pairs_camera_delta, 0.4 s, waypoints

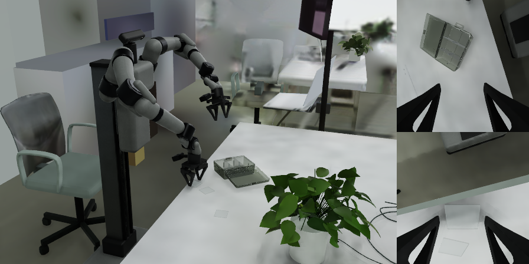R -17 212 1788, 1 94 35, 59 -28 76, 67. L 105 -71 1949, 13 98 -12, -70 18 70, 65. Camera 829, 0 -94 -34

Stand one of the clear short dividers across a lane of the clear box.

R: position x=+0 y=+5 z=+2 rotation rx=+0.1 ry=-0.1 rz=+0.0 grip=+1 | L: position x=+0 y=+0 z=+0 grip=+1
